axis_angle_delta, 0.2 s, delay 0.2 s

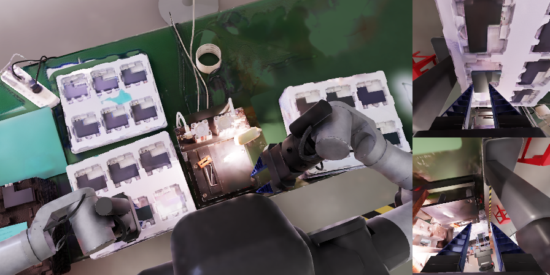R 194 -169 174, -13 46 -88, -98 5 17, 46. L 215 171 125, 0 -12 -99, 100 5 0, 37. Camera 129 -1 1085, 24 -8 -97, -31 -95 0

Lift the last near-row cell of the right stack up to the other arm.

right position: 0.1 -6.3 -0.1; rotation: -0.21 0.23 -0.95 0.8; gripper: 4.5
left position: -0.3 0.3 -0.6; rotation: -0.44 0.55 -0.71 0.1; gripper: 2.2
